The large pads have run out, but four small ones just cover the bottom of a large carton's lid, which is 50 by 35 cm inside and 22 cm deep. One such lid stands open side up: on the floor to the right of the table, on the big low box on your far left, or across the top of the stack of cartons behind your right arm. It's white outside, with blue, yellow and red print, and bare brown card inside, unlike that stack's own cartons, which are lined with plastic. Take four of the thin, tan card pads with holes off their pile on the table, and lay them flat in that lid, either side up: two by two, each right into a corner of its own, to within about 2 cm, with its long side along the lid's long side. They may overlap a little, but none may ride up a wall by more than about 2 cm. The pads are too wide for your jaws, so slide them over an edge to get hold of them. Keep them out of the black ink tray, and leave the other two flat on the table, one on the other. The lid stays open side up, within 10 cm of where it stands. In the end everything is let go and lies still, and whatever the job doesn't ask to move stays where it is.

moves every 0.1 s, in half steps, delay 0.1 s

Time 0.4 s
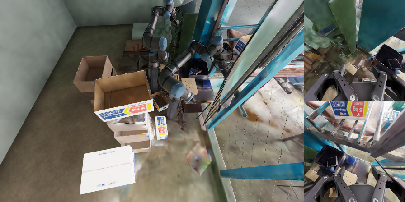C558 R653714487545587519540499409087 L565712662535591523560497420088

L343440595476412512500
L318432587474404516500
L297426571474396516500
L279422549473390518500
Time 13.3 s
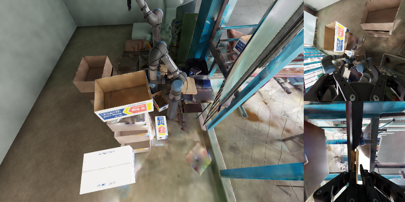C558 R576819523600500502500400500015 L434654627499585447474551582088

R500500500500500500484
R500500500500500500485
R500500500500500500495
R500500500500500500495
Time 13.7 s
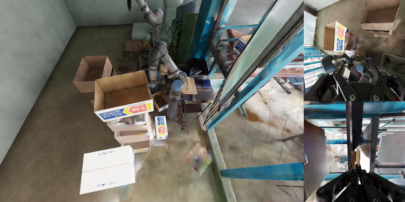C558 R576819523600500502500400500005 L434654627499585447474551582088

R500500500500500500495
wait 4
R504500493500494500495
R506500488500490500495
R504494488500492500495
R500492496
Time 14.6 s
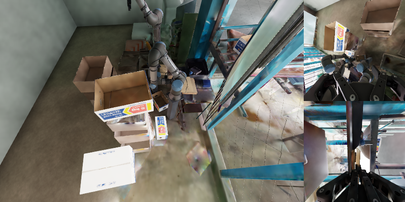C558 R577819521600500506500400500005 L434654627499585447474551582088

R498476499
R501464498
R501450498
R500448500
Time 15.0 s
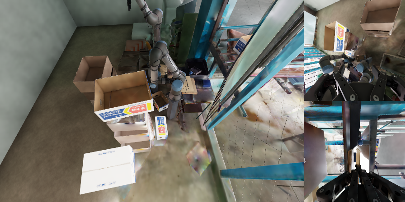C558 R577814521600500506500400500005 L434654627499585447474551582088

R497444519496484503495
R494442538492470507495
R490442551486460509495
R487442552485462508495
